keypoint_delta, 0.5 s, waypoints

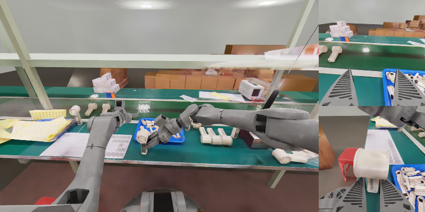R -83 541 553, -78 63 0, 1 1 100, 39. L -210 460 749, 1 44 90, 100 -2 0, 119. Base. Camera 605, 0 46 89, 100 0 0

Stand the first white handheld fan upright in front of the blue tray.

R500501499499500483499499518 L500500500495500500504500500
